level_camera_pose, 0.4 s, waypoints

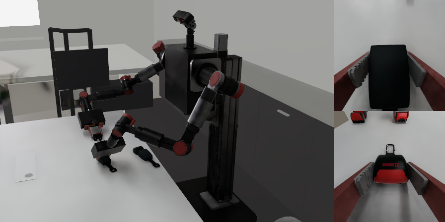R -395 832 1885, 36 57 -74, -90 0 -44, 50. L -316 829 1615, -36 71 60, 86 0 52, 49. Base. Camera 855, 0 34 94, 100 0 0
R401708721536557426410500456050 L421707654464571560586500552049 B500500500

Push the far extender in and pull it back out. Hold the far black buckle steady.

R403707710536557426410500456008 L421707655467571563588500547008
